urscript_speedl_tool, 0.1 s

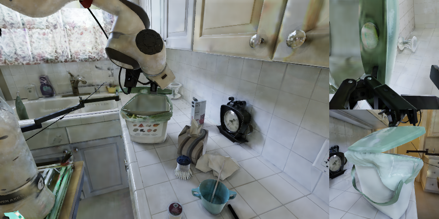R -43 176 735, -2 52 85, 6 -85 52, 78. Camera 520, 0 40 92, 100 0 0

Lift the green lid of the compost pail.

speedl(in_tool([-0.004, -0.074, 0.037, -0.21, 0.00, -0.02]), a=5)
rq_move(29)
